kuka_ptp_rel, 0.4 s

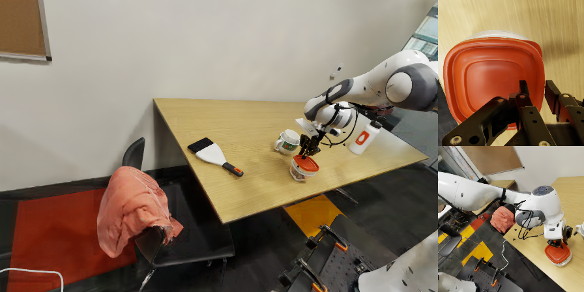R joints -19 42 -26 -103 25 139 62, 463 -437 103, -3 2 -100, 85 -52 -4, 25. Camera 287 632 671, 43 -70 -57, -69 -66 28

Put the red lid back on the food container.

PTP_REL {A1 0.10, A2 0.07, A3 -0.05, A4 0.08, A5 -0.36, A6 0.02, A7 0.27}
GRIP(0.1)
